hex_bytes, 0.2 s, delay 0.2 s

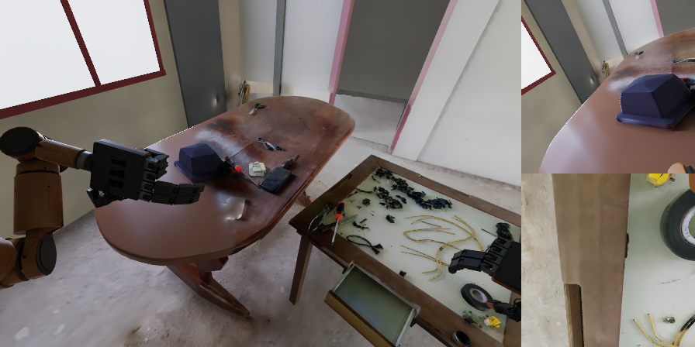R 676 674 334, 14 99 6, 7 5 -100, 96, tips -95 -64 157, -137 -163 150, -113 -184 148, -37 -90 42, -19 -109 35. L -307 434 544, 2 53 85, 95 -27 15, 151, tips -94 46 167, -183 208 115, -160 232 110, -37 91 42, -19 109 35. Base. Camera 740, 1 60 80, 100 -1 0

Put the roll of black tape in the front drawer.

87282785C8008008005CD800800800800800800800800800800800800800800800800800800800800800000800800800800800800800800800800800800800800800800800800
